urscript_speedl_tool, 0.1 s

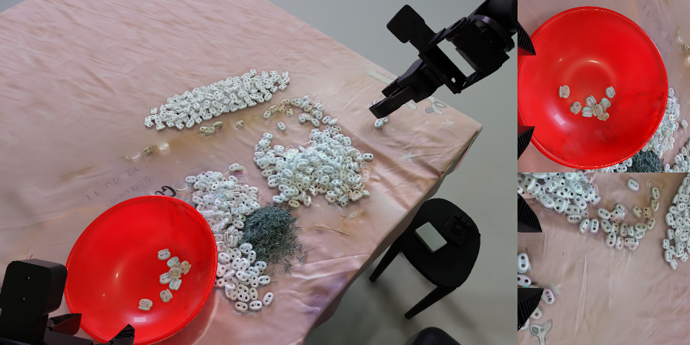R 254 649 578, -40 88 26, 59 3 81, 57. L -224 587 111, 11 87 49, 98 -1 -20, 70. Camera 722, -1 85 53, 100 1 0

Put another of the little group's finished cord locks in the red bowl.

speedl(in_tool([-0.015, 0.061, 0.021, -0.16, -0.13, 0.23]), a=5) # right
rq_move(100) # right
speedl(in_tool([0.000, 0.000, 0.000, 0.00, 0.00, 0.00]), a=5) # left
rq_move(66) # left
